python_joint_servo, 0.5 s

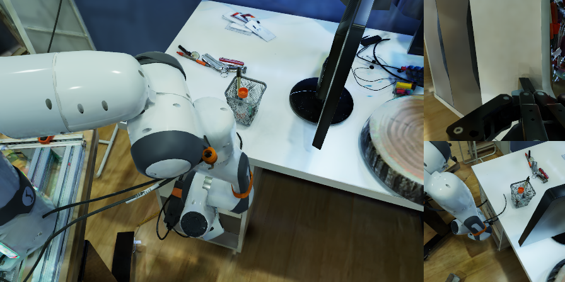R joints 7 91 12 -88 116 150 -84, 403 249 -293, 16 63 -76, 37 68 64, 0. Camera 362 -338 748, 5 63 -78, 100 -9 0
arm.servo_j([0.122, 1.588, 0.202, -1.536, 2.030, 2.618, -1.471])
arm.gripper.move(0.000)

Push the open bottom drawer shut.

arm.servo_j([0.148, 1.609, 0.183, -1.505, 2.055, 2.577, -1.468])
